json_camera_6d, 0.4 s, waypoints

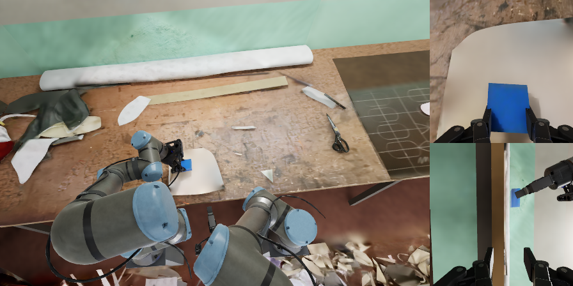R -24 309 1019, -21 -84 50, -2 -50 -86, 44. L -156 109 1093, 43 40 81, 17 84 -51, 44. Camera 1039, -2 -51 -86
{"right": {"position": [-0.024, 0.309, 1.019], "rotation": [-0.978, 0.190, -0.087, -0.021, -0.505, -0.863], "gripper": 0.044}, "left": {"position": [-0.156, 0.109, 1.093], "rotation": [0.885, -0.359, -0.297, 0.170, 0.842, -0.512], "gripper": 0.044}}

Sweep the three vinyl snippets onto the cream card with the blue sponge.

{"right": {"position": [-0.024, 0.309, 1.019], "rotation": [-0.978, 0.191, -0.087, -0.022, -0.506, -0.862], "gripper": 0.044}, "left": {"position": [-0.161, 0.073, 1.094], "rotation": [0.897, -0.070, -0.437, -0.170, 0.857, -0.486], "gripper": 0.004}}
